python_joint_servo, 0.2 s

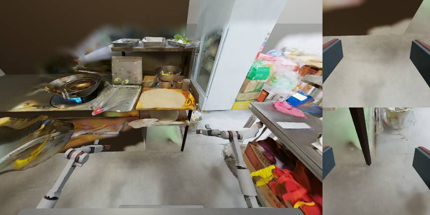R joints 116 -83 -89 -87 9 69 -3, 700 -337 -158, 69 2 -73, 3 -100 0, 78. L joints -80 -79 102 -122 1 73 -16, 580 426 -190, 62 -2 -79, -2 -100 1, 70. Torso joints 387. Base. Head 0 38. Camera 112 -1 554, 78 0 -62, 0 -100 0
right.servo_j([2.020, -1.448, -1.552, -1.516, 0.155, 1.209, -0.054])
right.gripper.move(0.078)
left.servo_j([-1.397, -1.386, 1.780, -2.127, 0.014, 1.268, -0.275])
left.gripper.move(0.070)
torso.move(0.387)
base.move(0.000, 0.000, 0.000)
head.move(0.000, 0.662)

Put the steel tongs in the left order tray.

right.servo_j([2.070, -1.478, -1.563, -1.567, 0.121, 1.344, -0.038])
left.servo_j([-1.531, -1.311, 1.751, -2.170, -0.132, 1.524, -0.271])
left.gripper.move(0.055)
head.move(0.000, 0.660)
